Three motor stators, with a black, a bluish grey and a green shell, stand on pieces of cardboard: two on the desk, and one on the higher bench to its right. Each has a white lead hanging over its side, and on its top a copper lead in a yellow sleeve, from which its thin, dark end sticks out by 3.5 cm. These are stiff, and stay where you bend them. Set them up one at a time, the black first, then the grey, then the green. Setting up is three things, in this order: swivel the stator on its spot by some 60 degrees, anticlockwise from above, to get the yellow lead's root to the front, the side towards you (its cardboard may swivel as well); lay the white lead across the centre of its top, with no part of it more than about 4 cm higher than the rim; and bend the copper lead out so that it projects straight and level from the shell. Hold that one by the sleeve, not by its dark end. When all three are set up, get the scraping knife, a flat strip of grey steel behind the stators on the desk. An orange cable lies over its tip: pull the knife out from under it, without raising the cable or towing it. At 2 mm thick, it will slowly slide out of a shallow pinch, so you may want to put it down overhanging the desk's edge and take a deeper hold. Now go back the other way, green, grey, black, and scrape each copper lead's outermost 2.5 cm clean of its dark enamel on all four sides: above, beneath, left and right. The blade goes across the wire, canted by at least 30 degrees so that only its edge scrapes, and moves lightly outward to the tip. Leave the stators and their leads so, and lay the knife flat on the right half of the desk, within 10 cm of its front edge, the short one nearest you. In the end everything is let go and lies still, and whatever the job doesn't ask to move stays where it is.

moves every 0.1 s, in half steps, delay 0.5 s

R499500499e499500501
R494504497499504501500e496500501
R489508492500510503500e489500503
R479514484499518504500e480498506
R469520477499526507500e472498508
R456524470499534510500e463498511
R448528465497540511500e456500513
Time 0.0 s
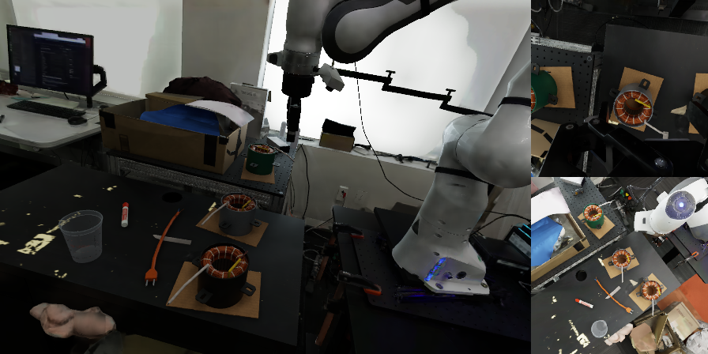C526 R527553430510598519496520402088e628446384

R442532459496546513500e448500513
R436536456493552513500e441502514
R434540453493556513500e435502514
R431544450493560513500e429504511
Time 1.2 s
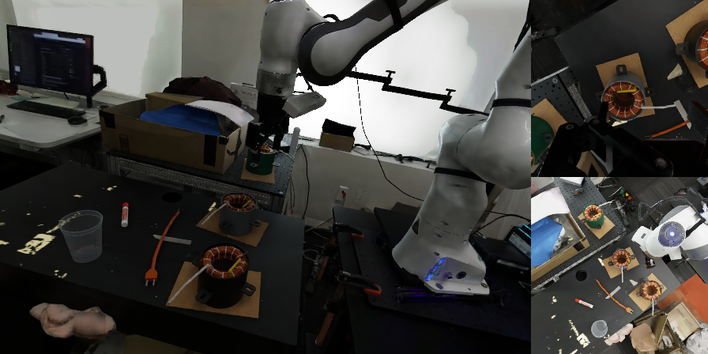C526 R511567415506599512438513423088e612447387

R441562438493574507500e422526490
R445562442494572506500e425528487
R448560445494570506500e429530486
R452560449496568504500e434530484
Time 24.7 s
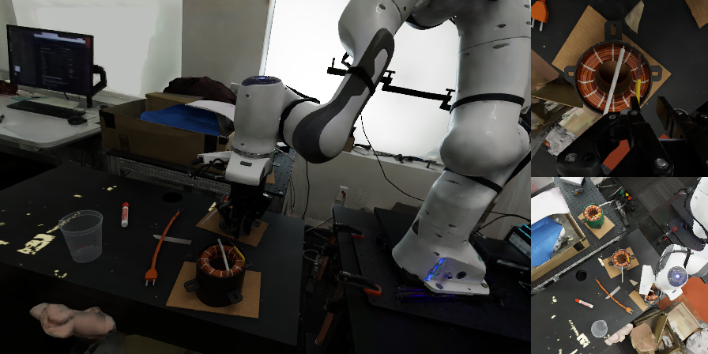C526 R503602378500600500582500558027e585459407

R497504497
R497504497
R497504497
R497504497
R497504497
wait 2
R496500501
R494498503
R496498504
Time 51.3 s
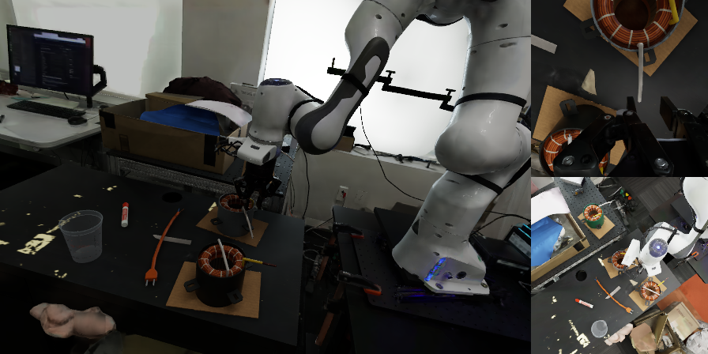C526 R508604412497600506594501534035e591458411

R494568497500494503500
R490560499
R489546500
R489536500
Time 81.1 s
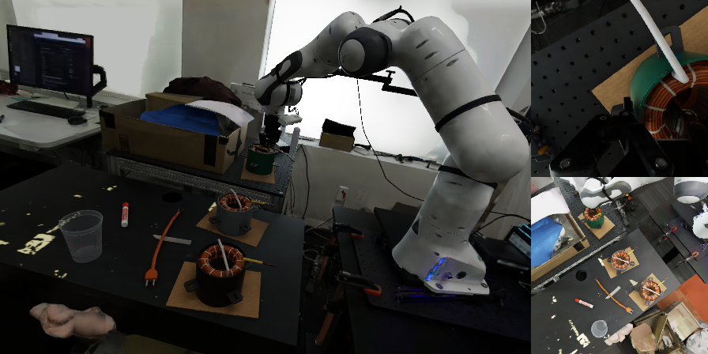C526 R521605528504600499439502421037e569489432

R497502500503502506490
R497502500503502506490
R497502500503502506490
R496504501503494506490
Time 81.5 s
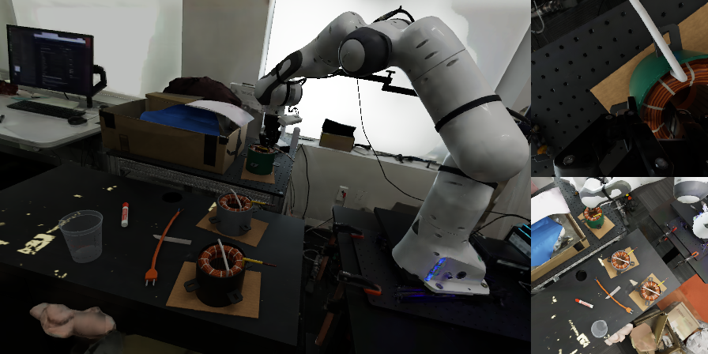C526 R521605528503600499439501421033e569489432

R493506501503488506490
R490506504503474506490
R487506507503466506490
R486506508501456504490
R486506508500450503490
R484506510501446501490
R484506510501444499490
R482506510501442499490
R482506510501442499490
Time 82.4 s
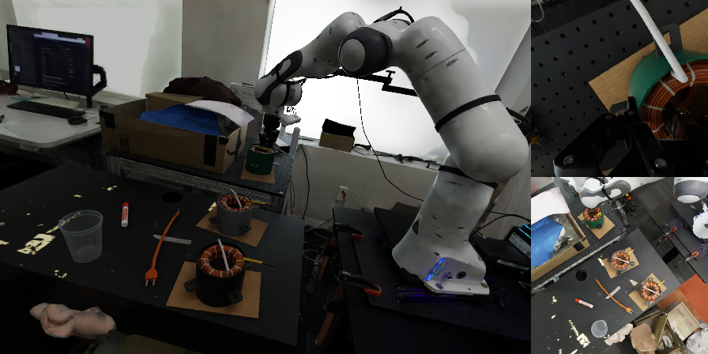C526 R519605528501600500448500415032e570489432

R484506510501442499490
R487506510501442499490
R486506508503442497490
R486506508501442496490
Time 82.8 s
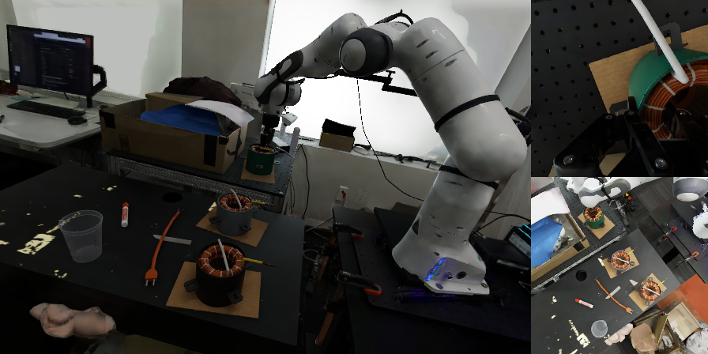C526 R517605529499600500471499404032e571490434

R486506508501444496490
R487506507500448497490
R492506506500456497490
R494508506500462497490
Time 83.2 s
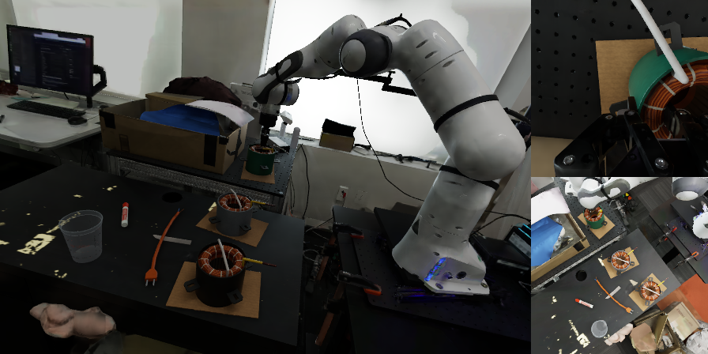C526 R514605529499600500498500400032e571491435

R496508504500474497490
R499508504500484497490
R500506503500490497525
R500506503500492497525
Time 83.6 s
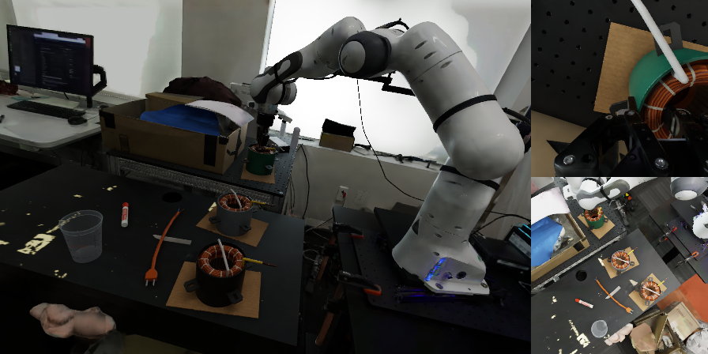C526 R511605529499600500523500403032e571493436

R501506501500494497525
R501504501500496497517
R501502501501498499508
hold
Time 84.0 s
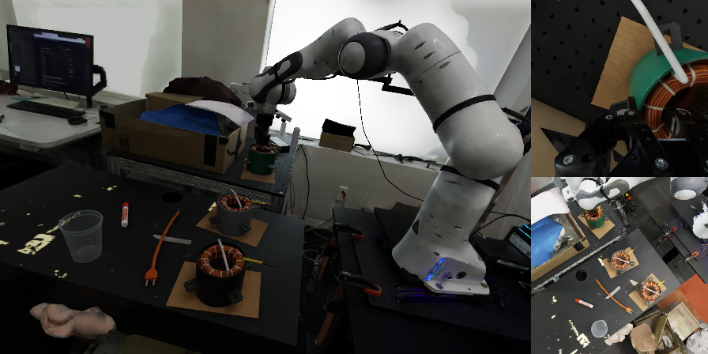C526 R511605529499600500534500406032e572493437

R500484500
R500472500
R500450500
R503432497
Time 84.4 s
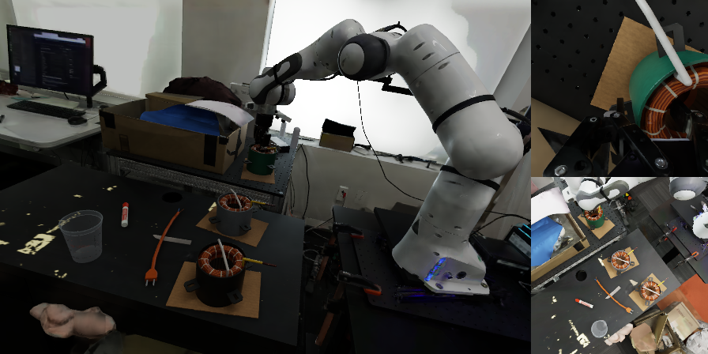C526 R511606529500600500537500407057e572494437

R511418497499496499478
R520414500499492496478
R534426506500482492481
R547440513501474487491
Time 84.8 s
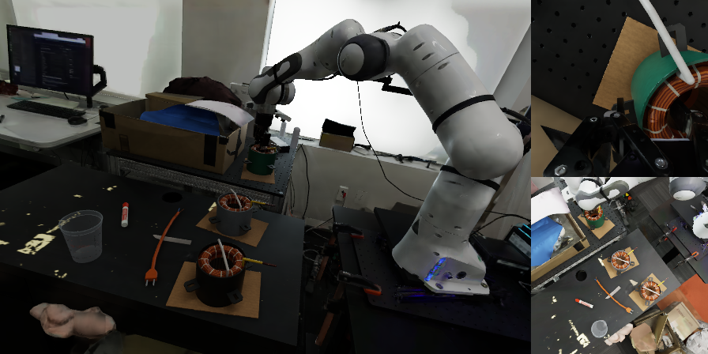C526 R510605530500600501537501407056e572494437

R557456520501466484500
R561468524503462483500
R562472528503458483500
R559474526503460483500
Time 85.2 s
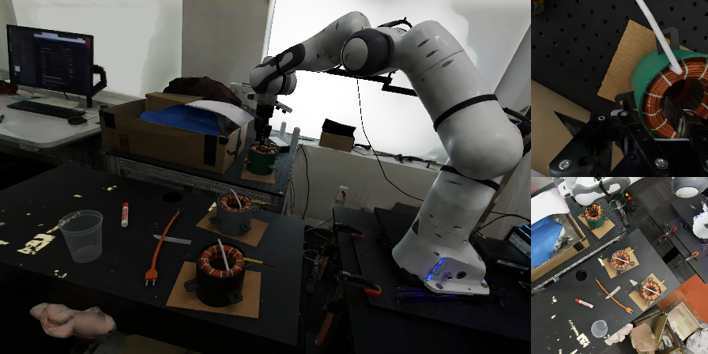C526 R511595531501600501540500409040e573491437

R544478516503470486500
R537478511503474489500
R531480509503476492500
R530480507503478492500
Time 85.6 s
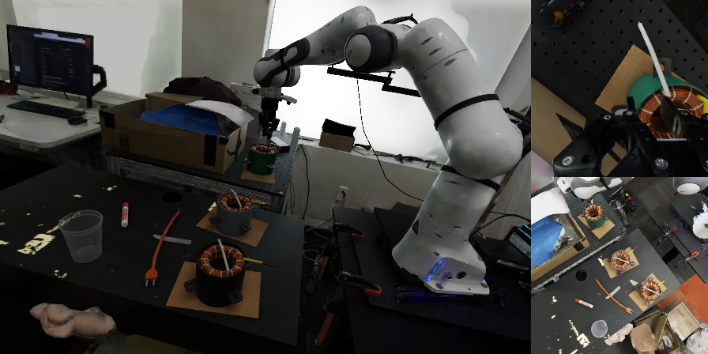C526 R518589536508600503556498417035e575489437

R530480504503480494500
R523482500503486494500
R521484499501488496500
R521486496503488497500
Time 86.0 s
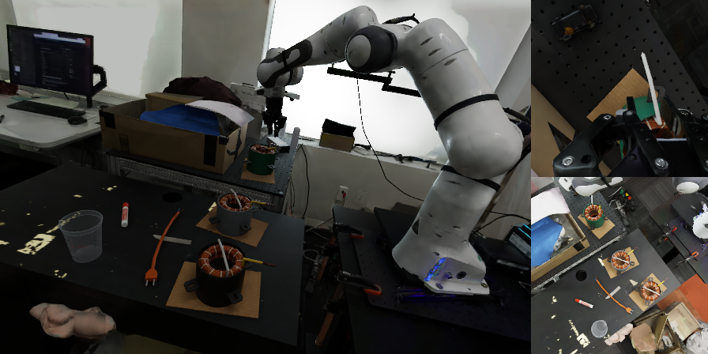C526 R525587540515599507569494427035e576489438

R521486496503488497500
R523486497503488497500
R518488493501490499500
R514490492
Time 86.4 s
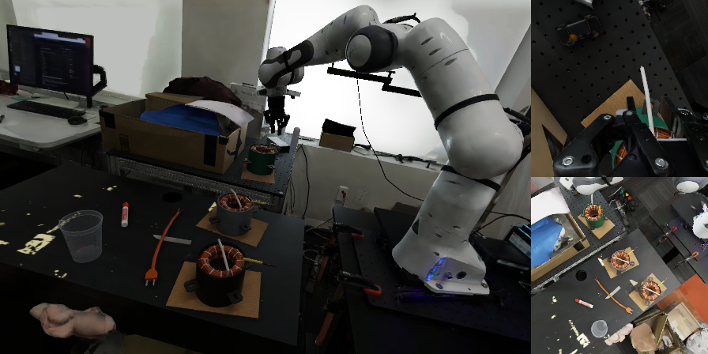C526 R528586543518598509575492434035e576489438

R510492487
R509492486
R509494486
R509494486
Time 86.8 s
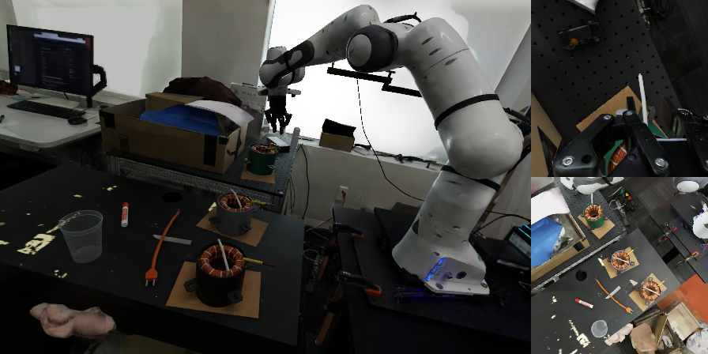C526 R530585544520597511579491439035e576489438

R507496484
R509502483
R507510484
R507514490
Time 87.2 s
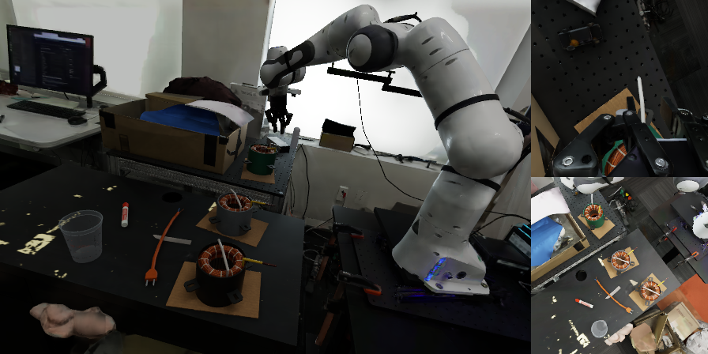C526 R531584544520597511580490440035e577488438

R504512496
R501508501
hold
R496500504
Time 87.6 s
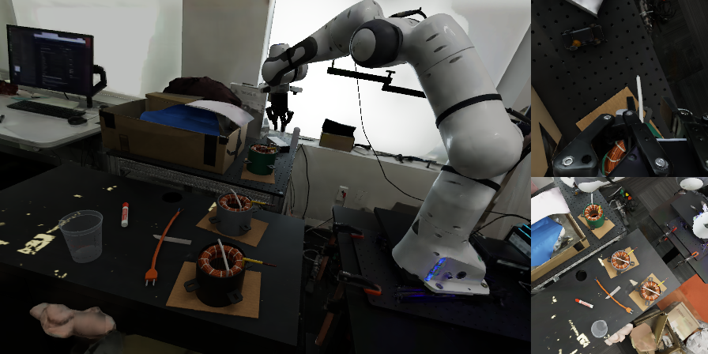C526 R531582544519597513580492441035e577486437

R496500504
R496500504
R496500504
R496500504
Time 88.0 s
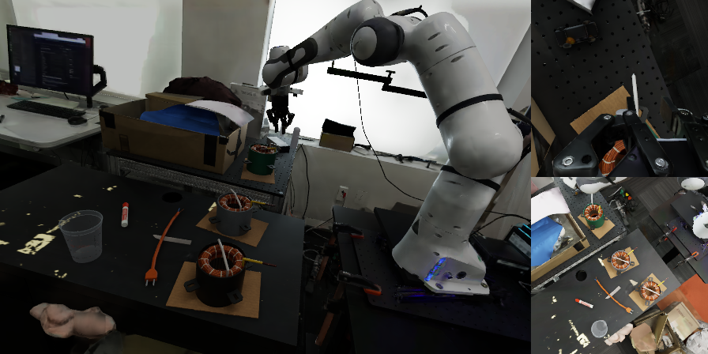C526 R532584542520597512580491441035e577485436

R496500504
R496500504
R497500503
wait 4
R500514500499502504500
R500526500497502508500
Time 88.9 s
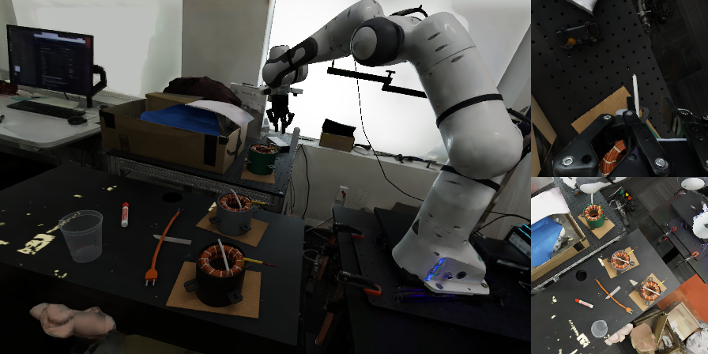C526 R532583543520597512580491441035e577485436

R501546499496504516500
R504564496493504521500
R507572493491502523500
R507572490491500523500
R504562490494498517500
R500554489496498513500
R497542489497498508500
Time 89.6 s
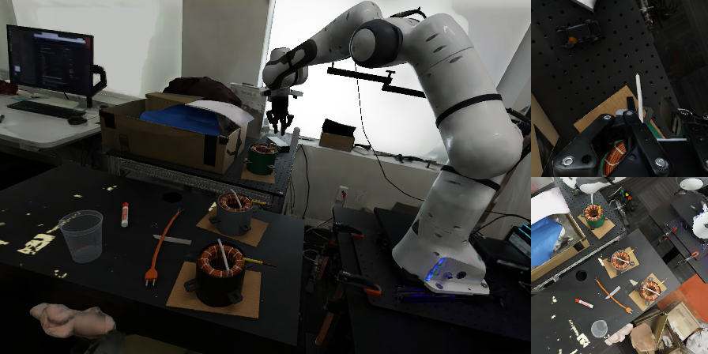C526 R531587543516598511579494439035e578486437

R496532487497498506500
R496520487497498506500
R496510490497498506500
R497504492499498504500
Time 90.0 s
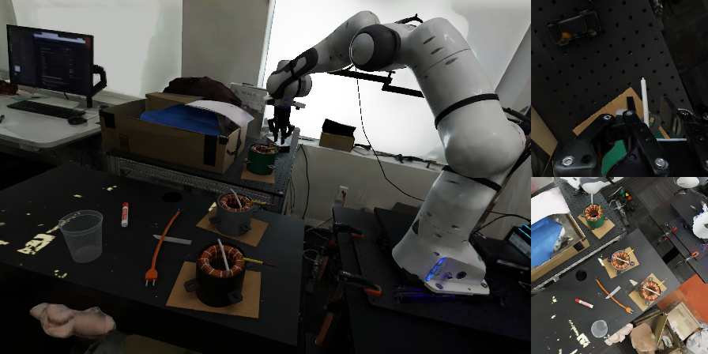C526 R533597544508599508579498438035e579488440

R497502492500496506500
R497500492500496506466
R497502492499498504466
R500500489499498504469
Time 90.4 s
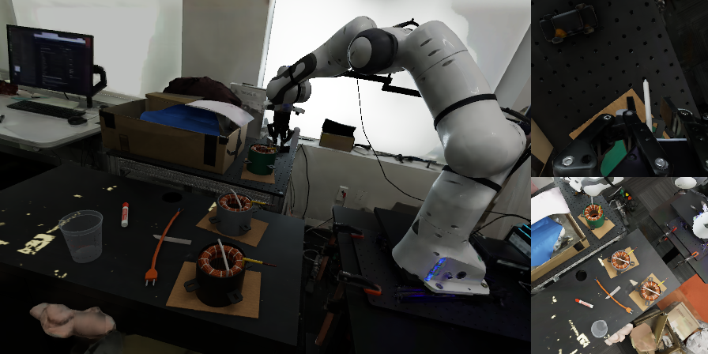C526 R533602543507599507578499438035e579490441

R501498490497498503478
R503496492499500501487
R501494493499500501494
R501492493500500500495
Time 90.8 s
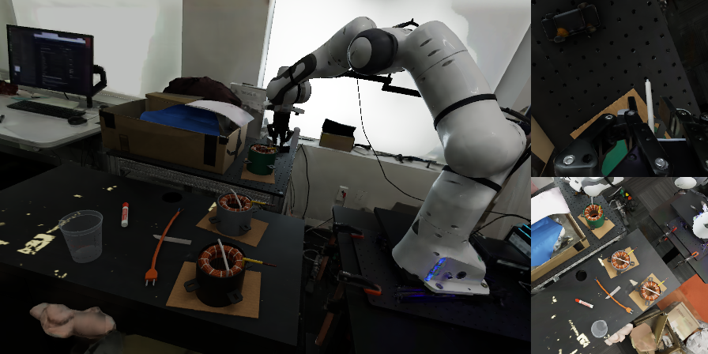C526 R532602543507599508579500439028e579490441

R501494493500500500495
R500494494
R500494494
R499494496
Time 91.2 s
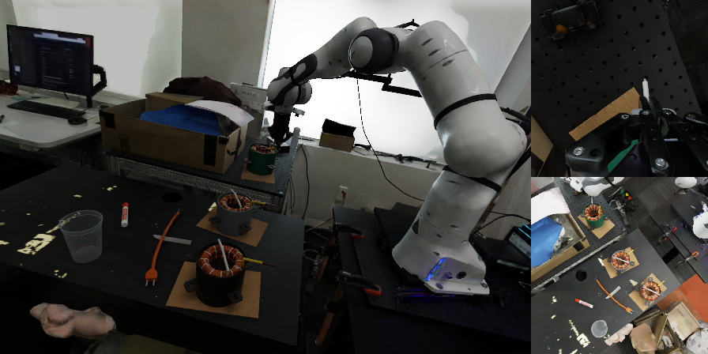C526 R533603543505600507579500439006e580490442

R497494497
R500490497501506499495
R504486496504512496495
R510478493508524492495
